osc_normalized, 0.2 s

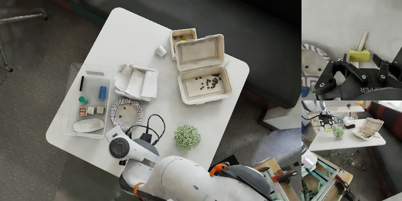R 469 282 27, 0 1 -100, -77 64 1, 81. Camera 419 194 1244, 16 -9 -98, -48 -88 0

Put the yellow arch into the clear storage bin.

[0.001, -0.002, -0.002, 0.000, 0.000, 0.000, -0.86]
